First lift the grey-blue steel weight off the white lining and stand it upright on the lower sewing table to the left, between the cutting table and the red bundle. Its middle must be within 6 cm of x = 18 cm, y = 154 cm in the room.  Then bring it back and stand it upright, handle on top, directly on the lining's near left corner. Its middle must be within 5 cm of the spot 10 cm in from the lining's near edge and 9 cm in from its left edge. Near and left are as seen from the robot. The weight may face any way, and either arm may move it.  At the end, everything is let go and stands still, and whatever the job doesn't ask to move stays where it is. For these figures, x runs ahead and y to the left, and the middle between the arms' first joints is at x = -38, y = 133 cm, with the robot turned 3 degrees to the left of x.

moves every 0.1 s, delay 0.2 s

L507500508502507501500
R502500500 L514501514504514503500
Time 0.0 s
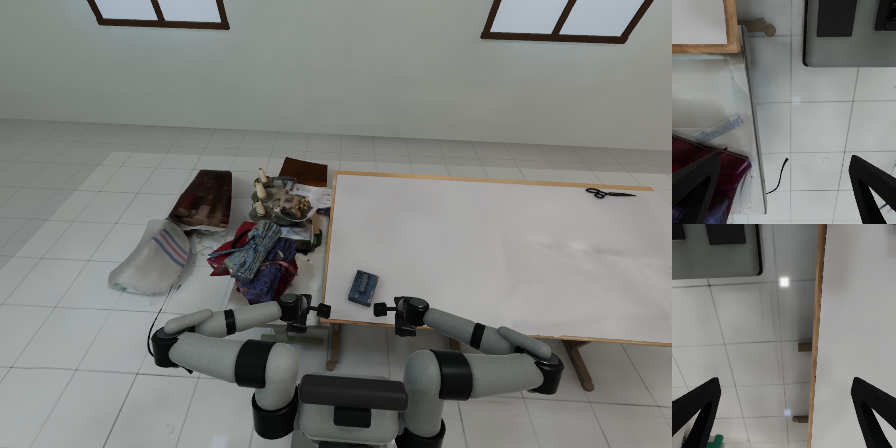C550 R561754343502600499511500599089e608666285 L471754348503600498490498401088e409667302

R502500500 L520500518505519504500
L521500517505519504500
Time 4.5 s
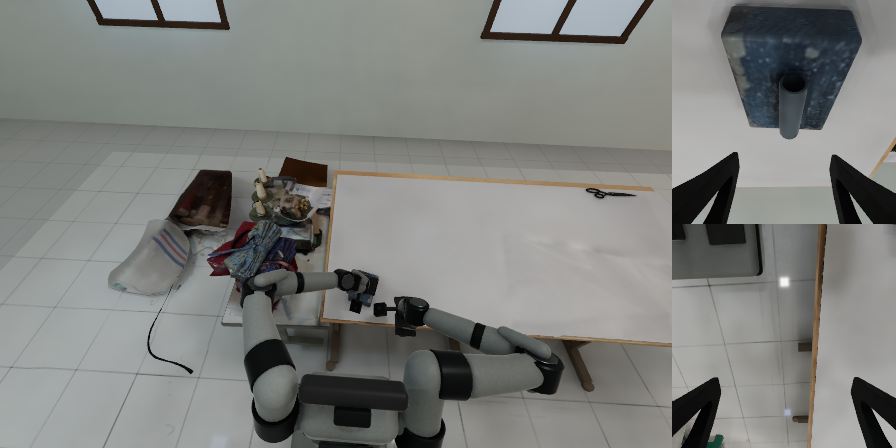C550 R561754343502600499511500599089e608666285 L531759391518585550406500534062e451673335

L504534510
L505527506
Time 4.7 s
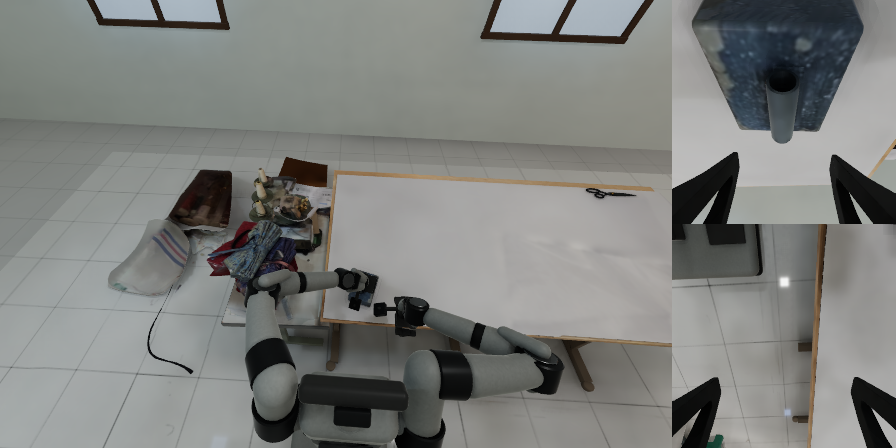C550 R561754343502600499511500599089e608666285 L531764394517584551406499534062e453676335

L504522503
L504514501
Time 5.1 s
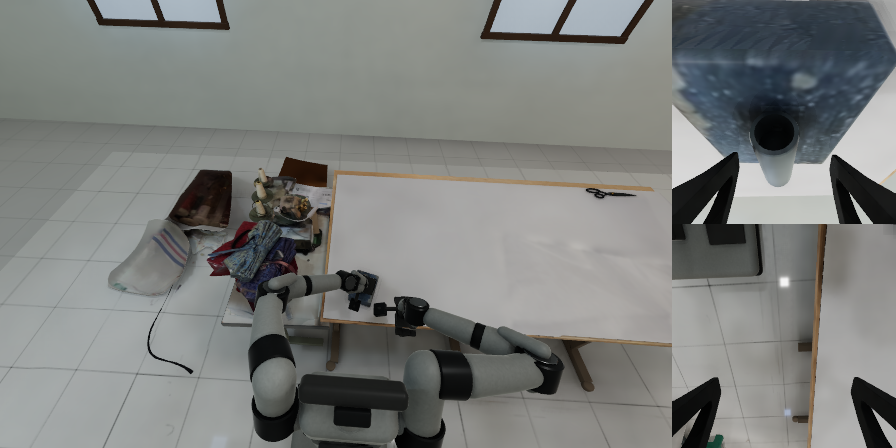C550 R561754343502600499511500599089e608666285 L532772396517585550406499535062e457682336

L501503499499500500460
L501501499500500499460
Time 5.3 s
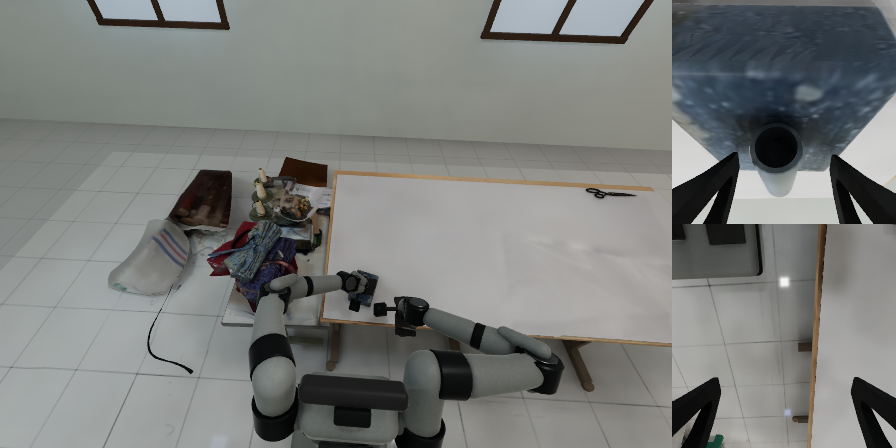C550 R561754343502600499511500599089e608666285 L532773396517585550406498535048e458682336

L501501499500500499472
L500501500500500500478
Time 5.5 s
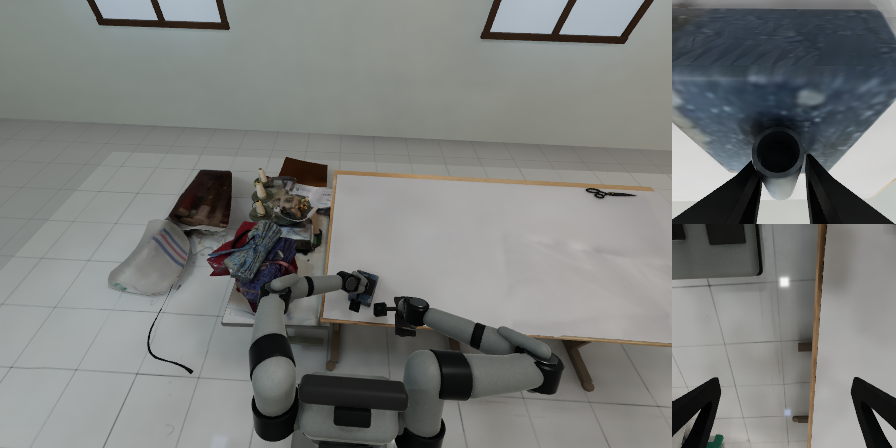C550 R561754343502600499511500599089e608666285 L533774396518585549407499536023e458683336

L500501500500500500478
L500501500500500500478
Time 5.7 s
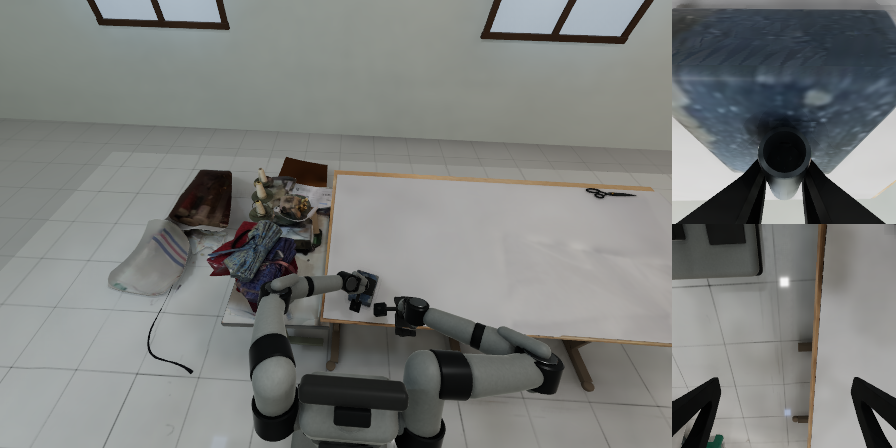C550 R561754343502600499511500599089e608666285 L533774396518585549407499536023e458683336

L502491503
L505481506
L507473509
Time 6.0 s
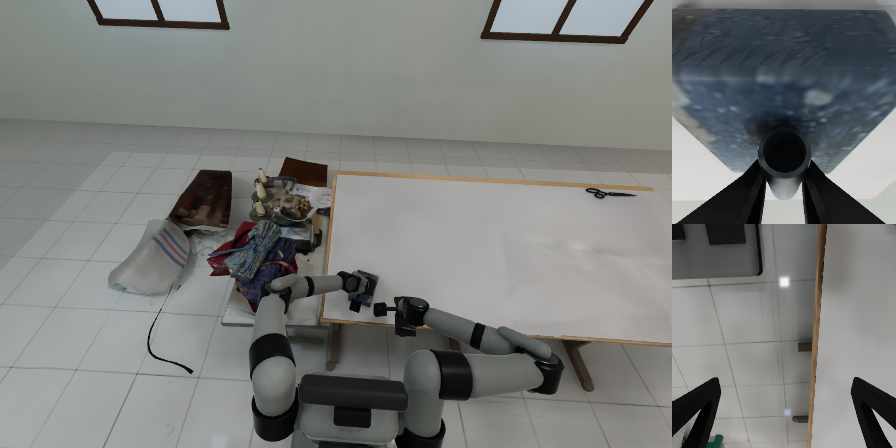C550 R561754343502600499511500599089e608666285 L533774396518585549407499536023e458682336

L510464514
L511466517504499498490
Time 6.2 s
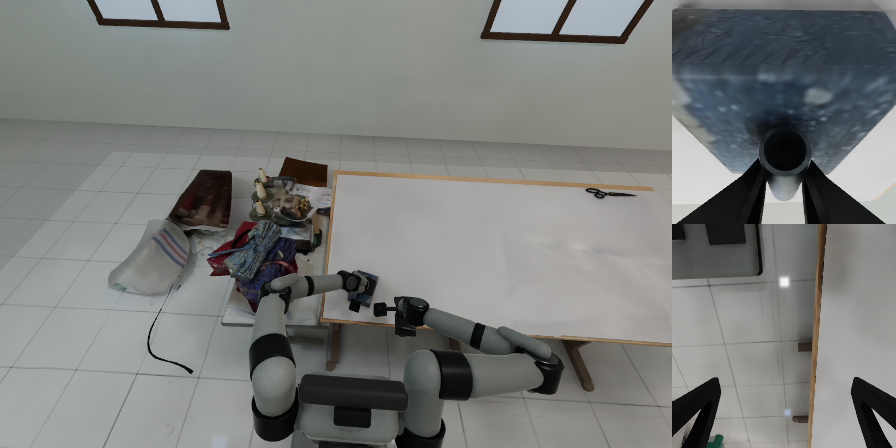C550 R561754343502600499511500599089e608666285 L532773395516587546407498537023e458682336

L513468518505499497490
L514469519506499496490
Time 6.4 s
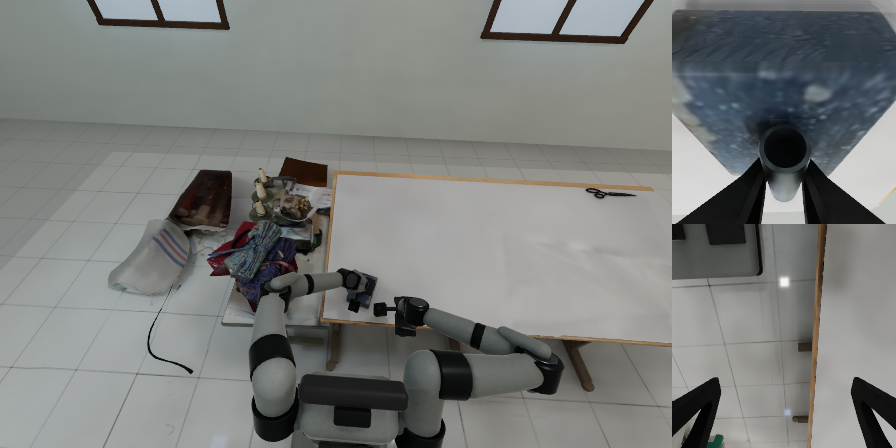C550 R561754343502600499511500599089e608666285 L531773394514589544407497536023e459681336

L514470519506499496490
L514470518506499496490
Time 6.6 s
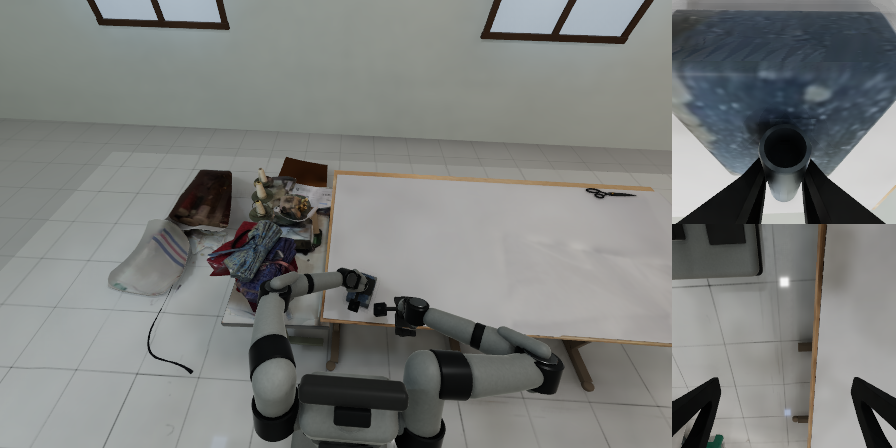C550 R561754343502600499511500599089e608666285 L531772395514589544407497536023e459680336

L515470518506499496490
L513474515506499496490
L511481510504500497490
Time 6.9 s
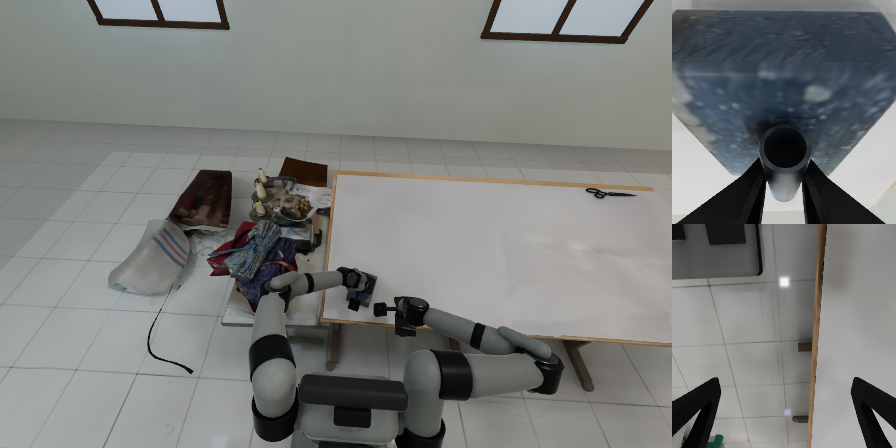C550 R561754343502600499511500599089e608666285 L531770396515588546406497535023e459680336

L509486506502500498490
L506492503
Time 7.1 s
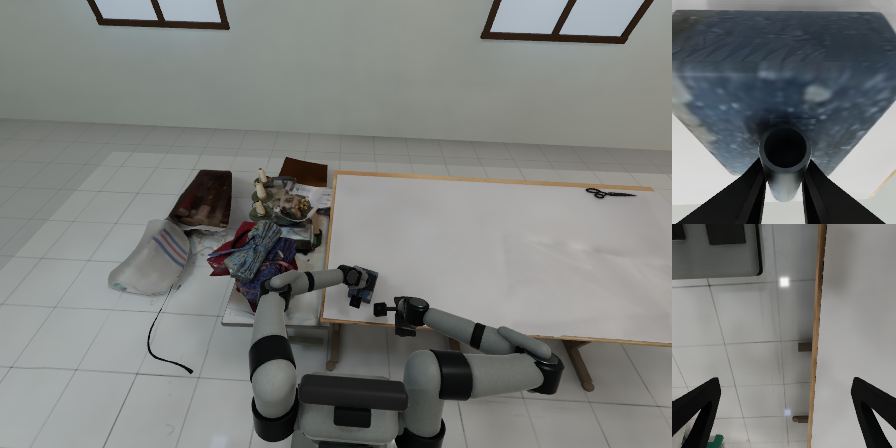C550 R561754343502600499511500599089e608666285 L533767398516586548406498535023e459679337

L502496501
hold
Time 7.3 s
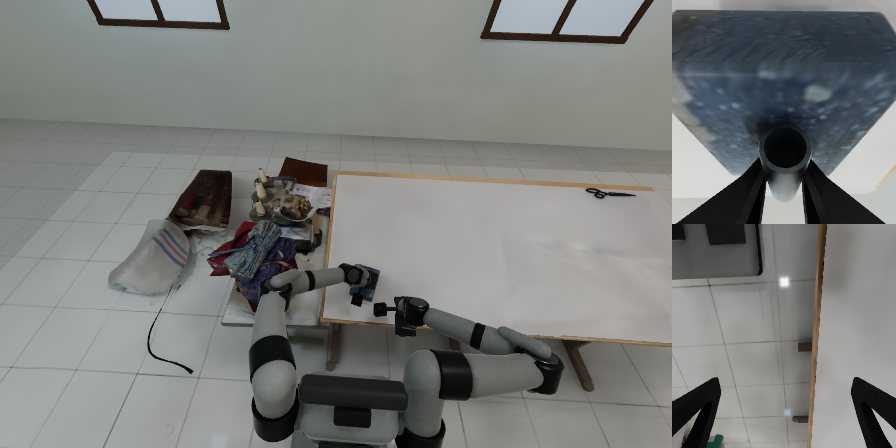C550 R561754343502600499511500599089e608666285 L534765399517586548406499535023e459678337

hold
hold
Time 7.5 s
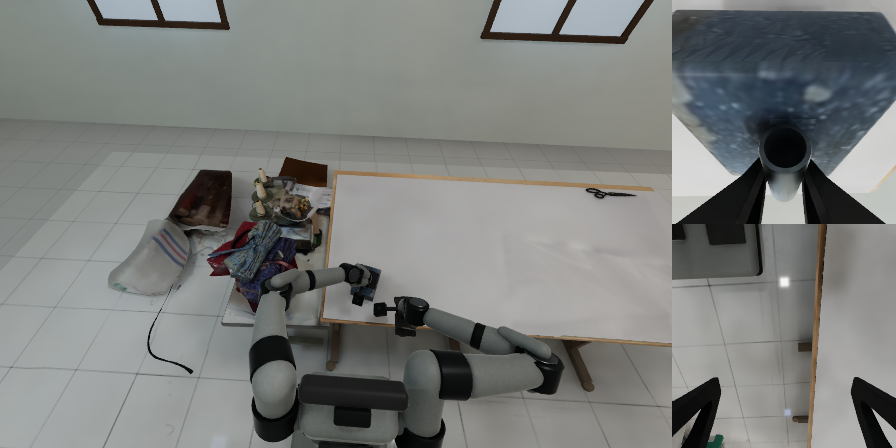C550 R561754343502600499511500599089e608666285 L535765398517586548406499535023e459678337

hold
hold
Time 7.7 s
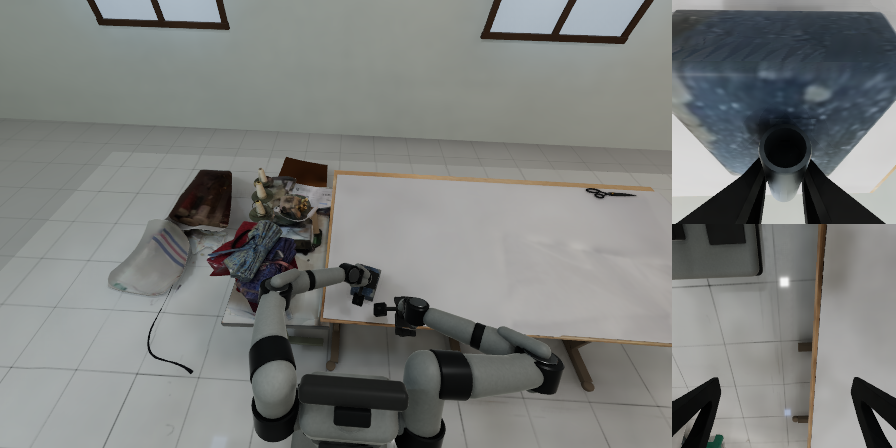C550 R561754343502600499511500599089e608666285 L534765398517586548406499535023e459678337

hold
hold
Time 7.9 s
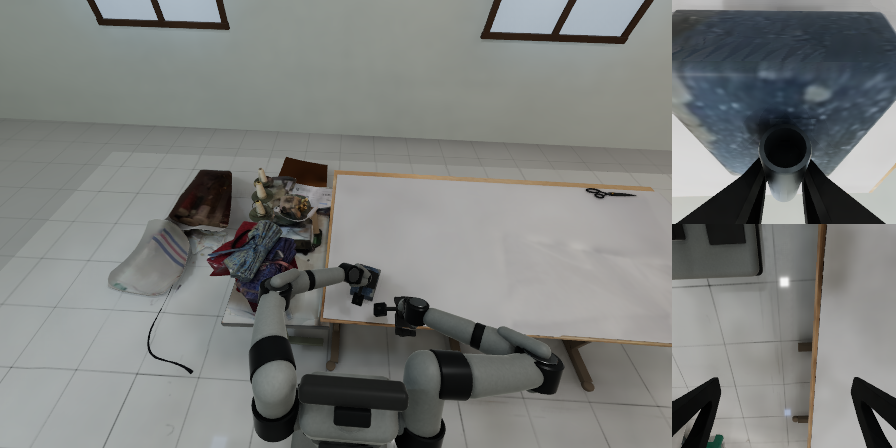C550 R561754343502600499511500599089e608666285 L534765399517586548406499535023e459678337

L487498496500498500490
L472497493501496500490
L461498492501494501490
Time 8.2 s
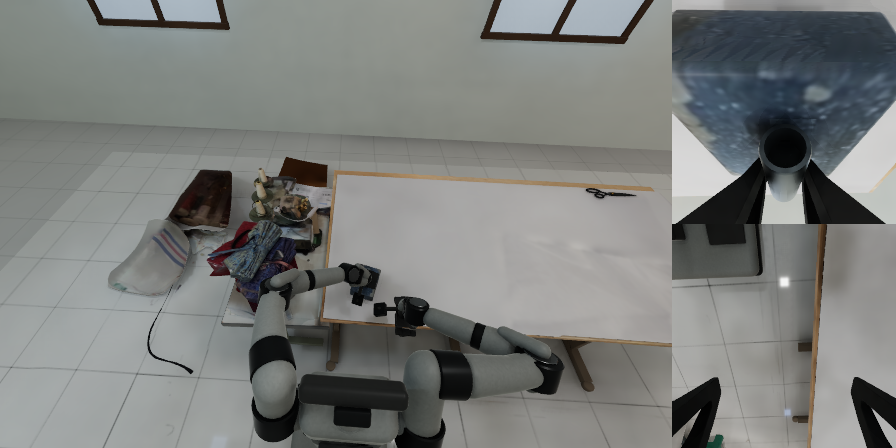C550 R561754343502600499511500599089e608666285 L534765398517586548406500534023e457677336

L454501494500493501490
L454501495500492502490
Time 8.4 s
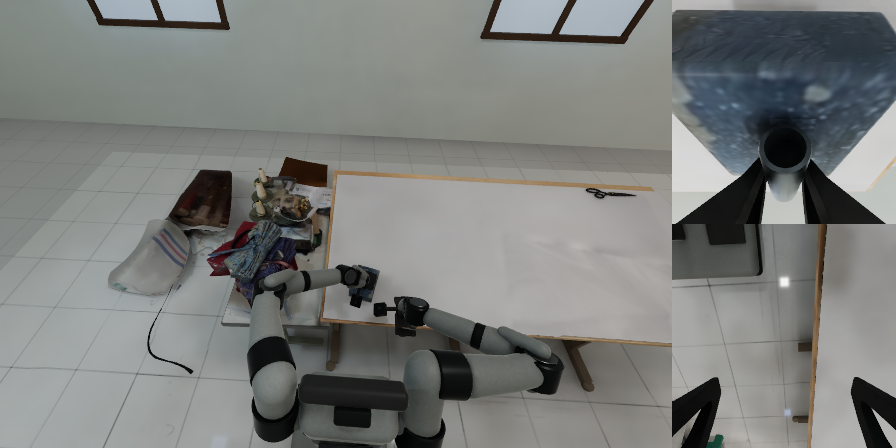C550 R561754343502600499511500599089e608666285 L529763395518585549405501533023e453675335

L456500495501492501490
L460499493501493500490
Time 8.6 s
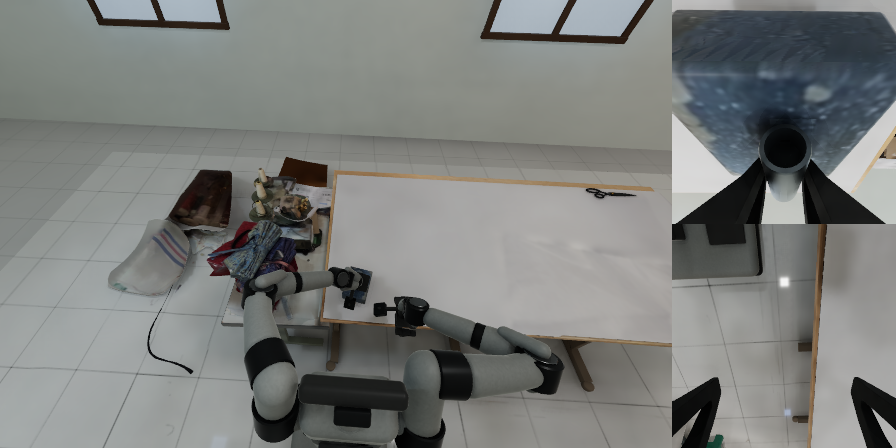C550 R561754343502600499511500599089e608666285 L518764394512586550403499526023e446673333

L464499491500495500490
L463500490500495500490
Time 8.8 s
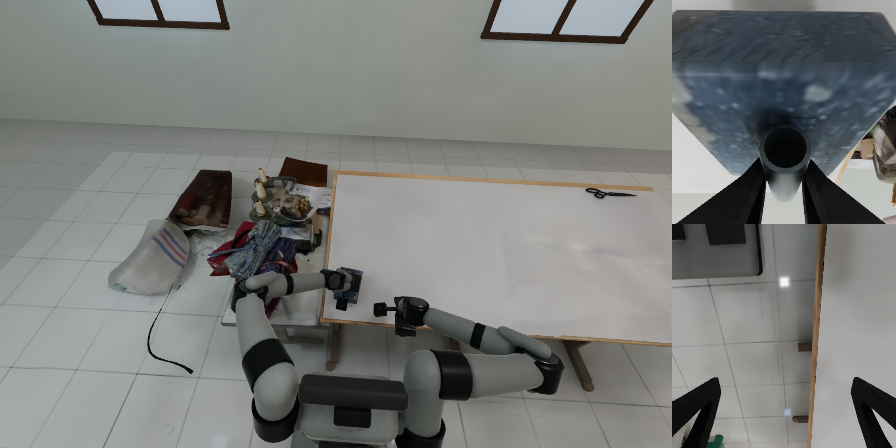C550 R561754343502600499511500599089e608666285 L512763393511586551403499522023e442671331

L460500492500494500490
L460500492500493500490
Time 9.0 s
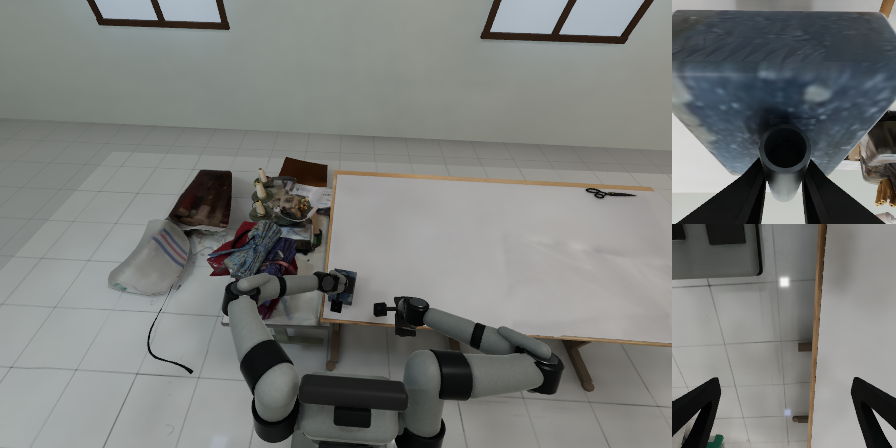C550 R561754343502600499511500599089e608666285 L506763391509586551402499520023e438668329

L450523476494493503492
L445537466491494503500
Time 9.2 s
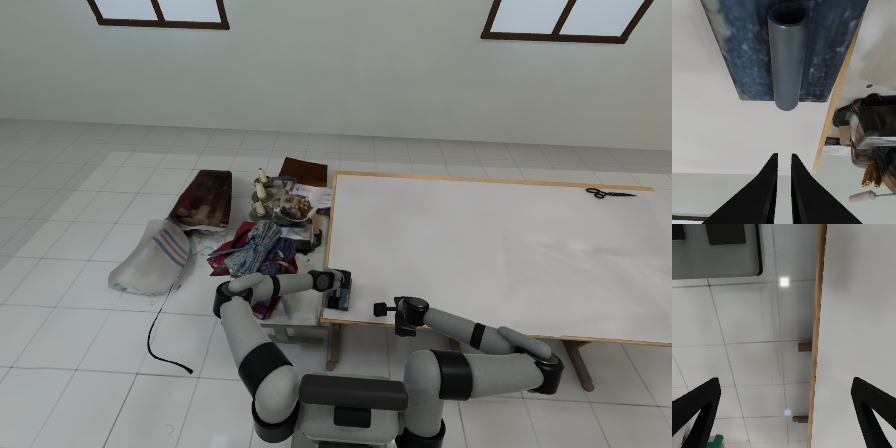C550 R561754343502600499511500599089e608666285 L503752397511580559401501516000e434665326

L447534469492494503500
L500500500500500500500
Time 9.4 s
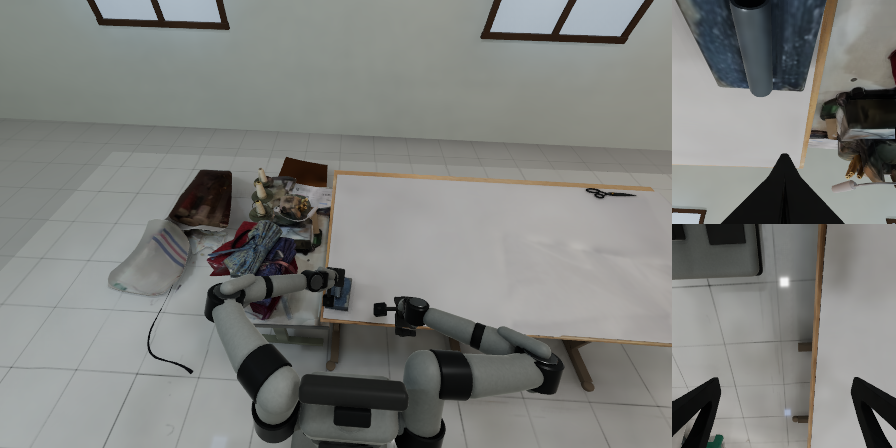C550 R561754343502600499511500599089e608666285 L496754394508581557401501512000e431663323

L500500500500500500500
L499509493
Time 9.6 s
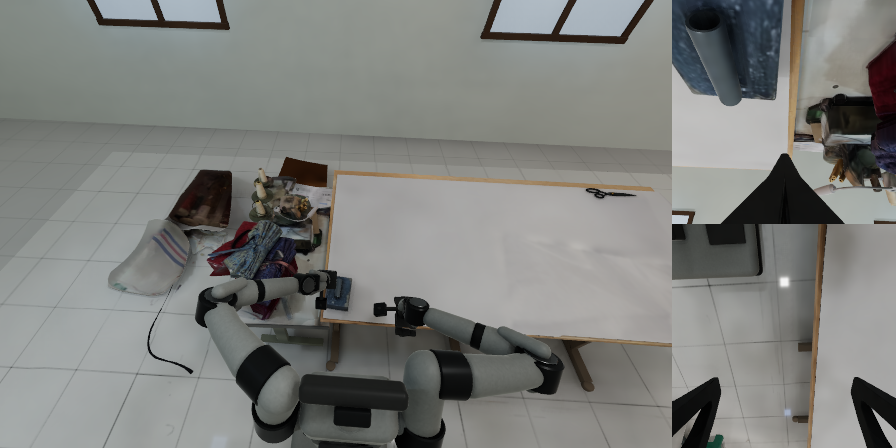C550 R561754343502600499511500599089e608666285 L491752395506580559400501509000e429661322

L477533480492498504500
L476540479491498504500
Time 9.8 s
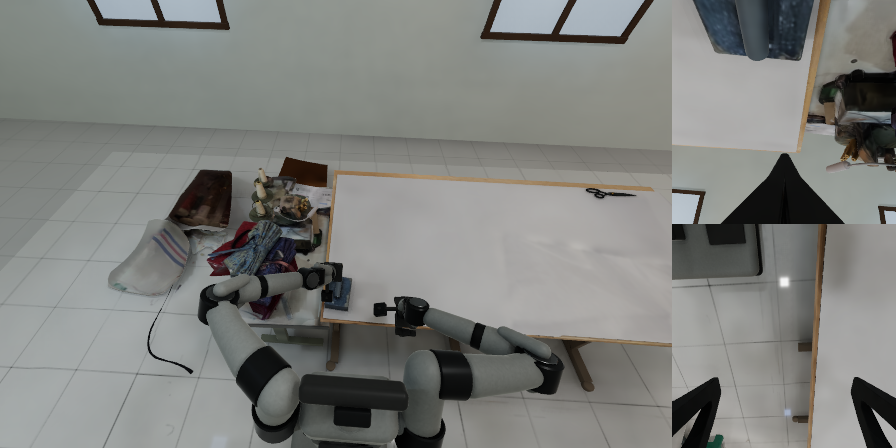C550 R561754343502600499511500599089e608666285 L498743398512576564401505512000e430660322

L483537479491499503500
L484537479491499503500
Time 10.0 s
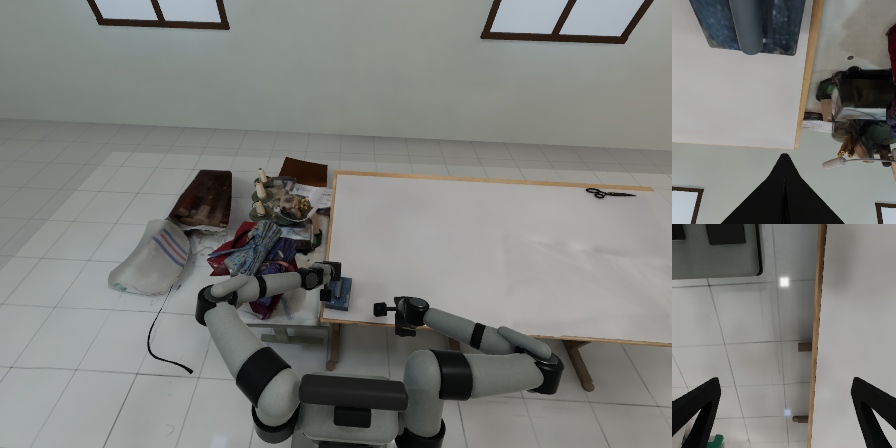C550 R561754343502600499511500599089e608666285 L496744398510576564401504511000e429660321

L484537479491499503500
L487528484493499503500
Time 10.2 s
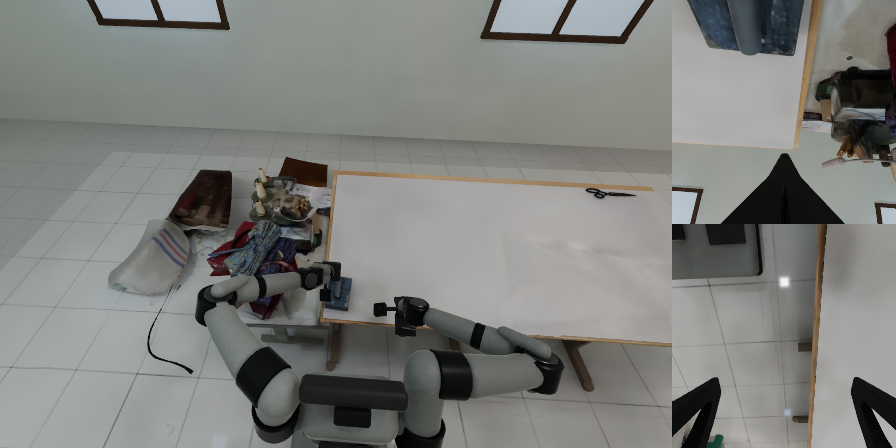C550 R561754343502600499511500599089e608666285 L496747397510577563401504511000e429661321

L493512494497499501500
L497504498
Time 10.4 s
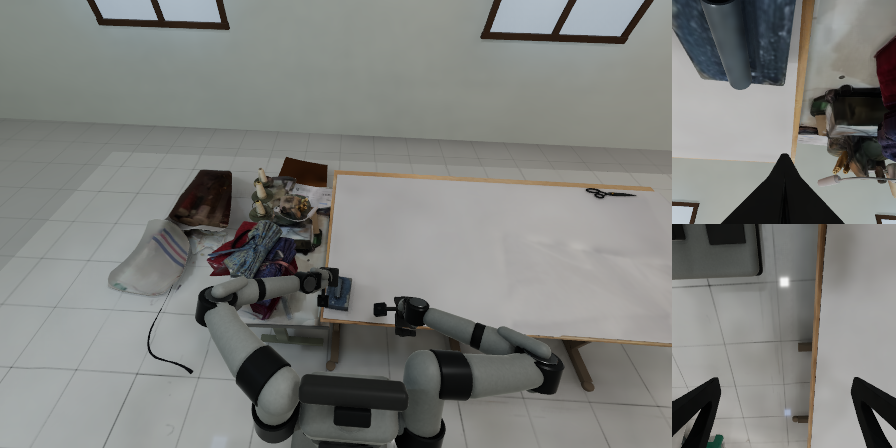C550 R561754343502600499511500599089e608666285 L493753394508581559401502510000e429662321

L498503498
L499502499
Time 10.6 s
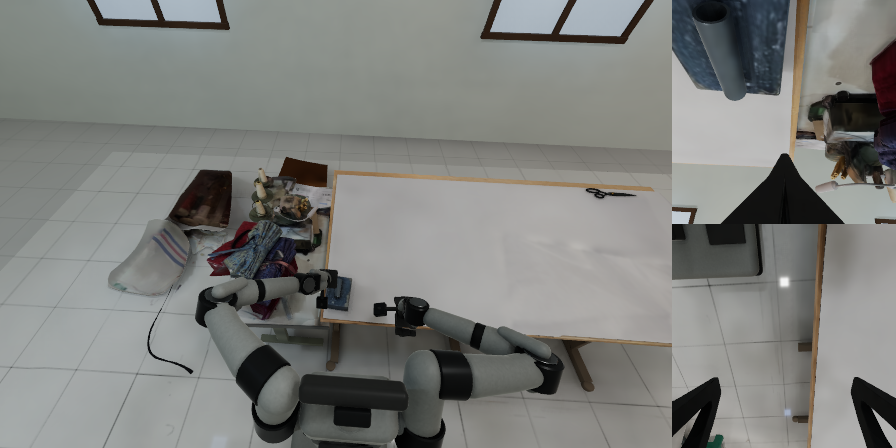C550 R561754343502600499511500599089e608666285 L492753394508581559401502510000e429662321

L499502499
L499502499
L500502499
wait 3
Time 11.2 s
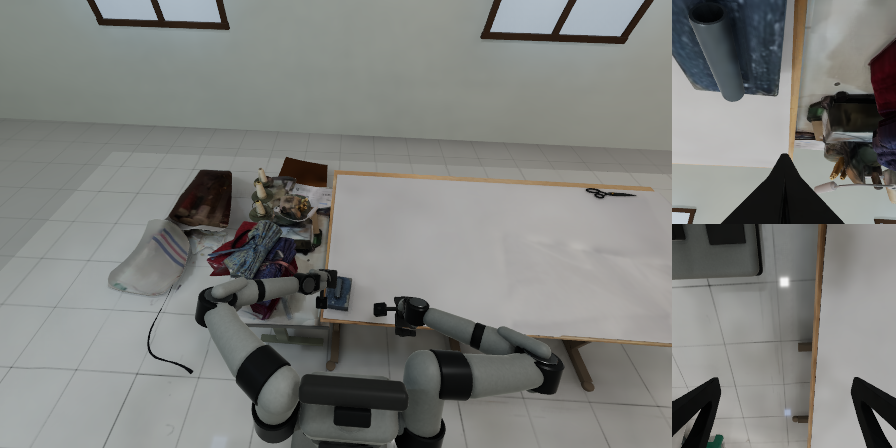C550 R561754343502600499511500599089e608666285 L492753394507581558401502510000e429662321

hold
L507502494499502501540
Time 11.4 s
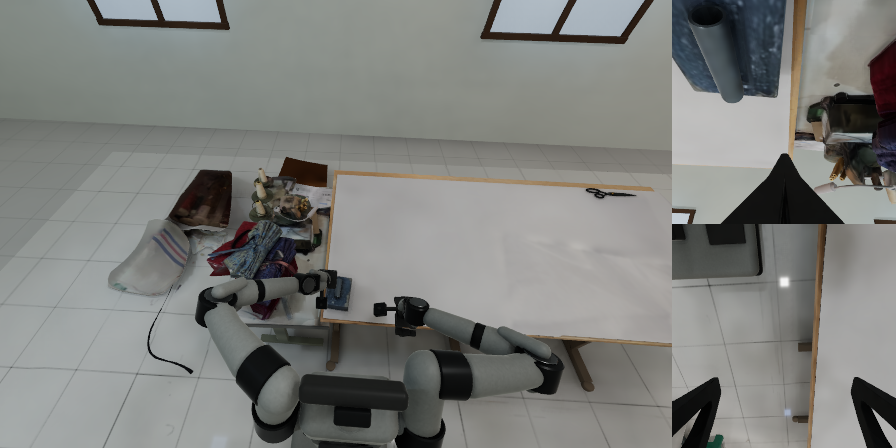C550 R561754343502600499511500599089e608666285 L492754393507581558401502510004e429662321

L515504488498503501540
L520505485497504501540
L522503486497504500530
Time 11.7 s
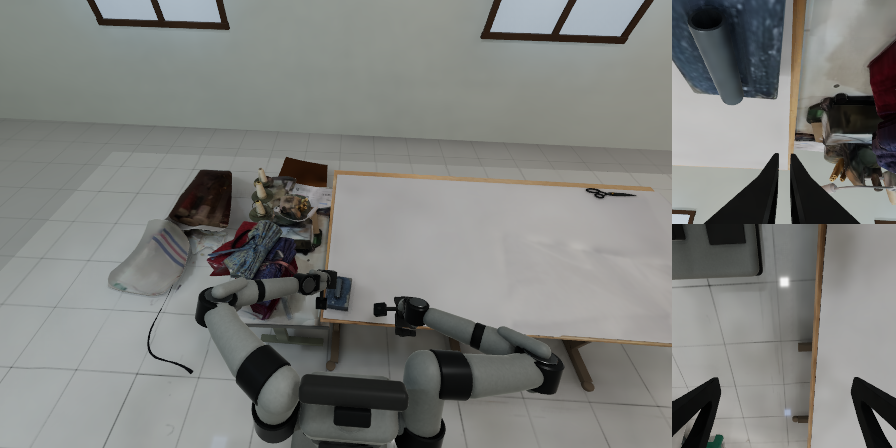C550 R561754343502600499511500599089e608666285 L492755392507582557401501511028e429662322

L517503488498503500518
L513503490498502501509
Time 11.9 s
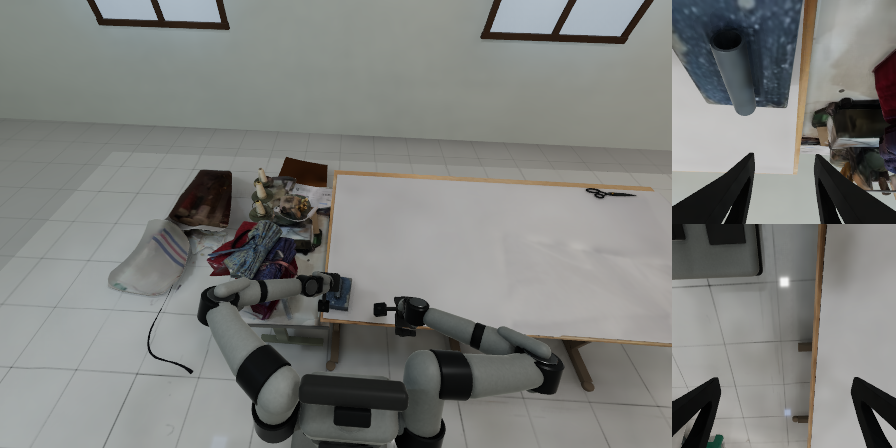C550 R561754343502600499511500599089e608666285 L497755390508583556401501514049e430663322

L511502491
L511501493499502500500
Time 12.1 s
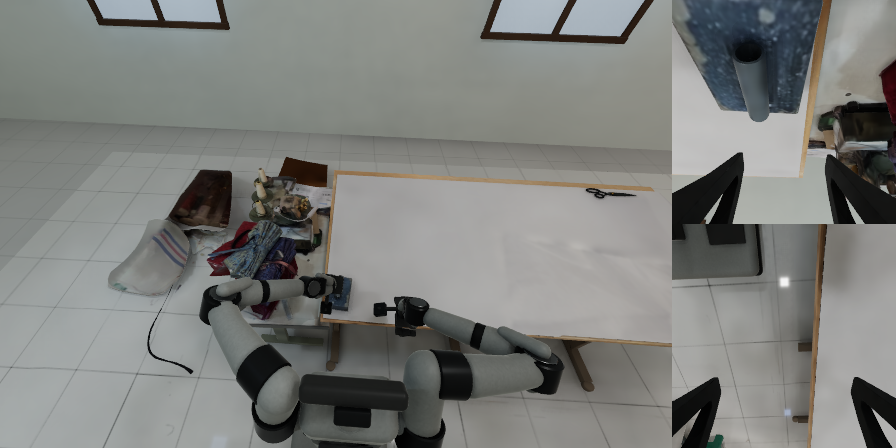C550 R561754343502600499511500599089e608666285 L499756388508583555401500515056e431663323

L509501494
L508501495
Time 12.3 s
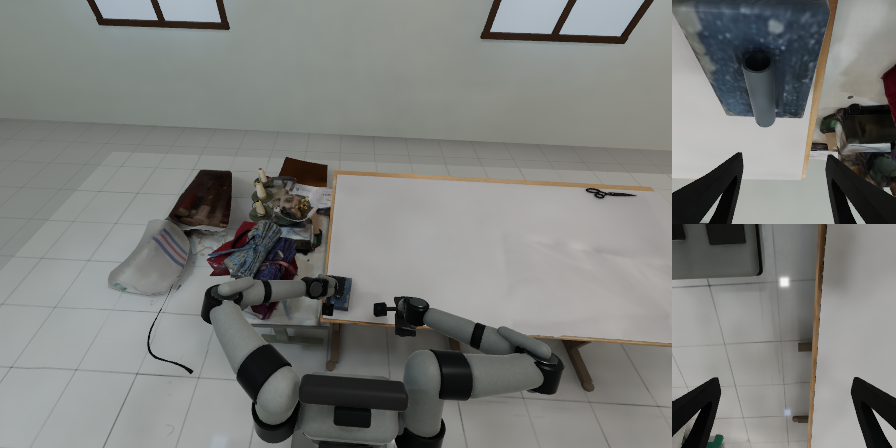C550 R561754343502600499511500599089e608666285 L500756387508584554401500516056e431663323

L508501495499501500500
L508500495
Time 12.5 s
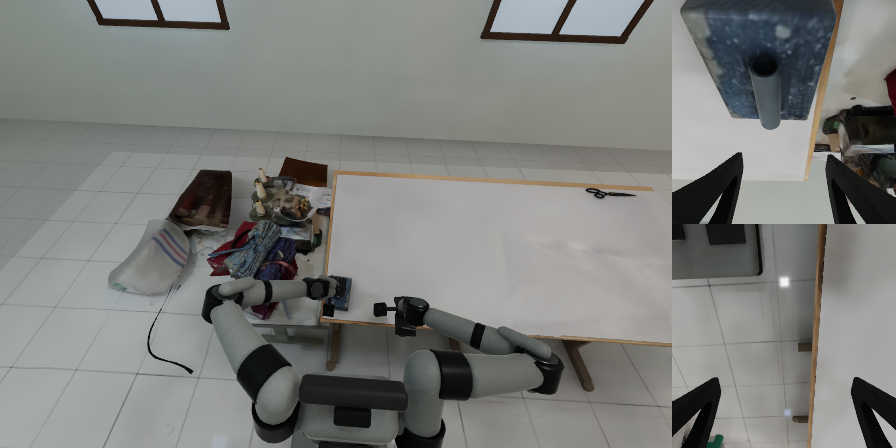C550 R561754343502600499511500599089e608666285 L501757386508584554401500516056e432664324

L507500495
L506500495499501500500
